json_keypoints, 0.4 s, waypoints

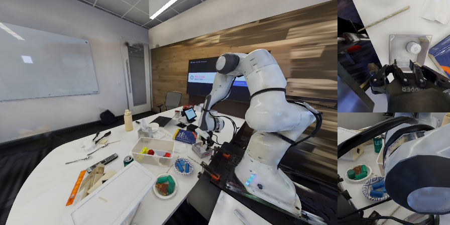R 311 -233 65, -3 1 -100, 91 -40 -3, 47. Camera 81 547 649, 63 -70 -34, -74 -68 3
{"arm": {"points": [313.6, -234.2, 185.3, 279.9, -219.6, 66.2, 341.1, -246.6, 64.4]}}

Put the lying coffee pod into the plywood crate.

{"arm": {"points": [308.4, -236.1, 166.6, 294.6, -231.3, 46.7, 319.4, -242.1, 46.5]}}
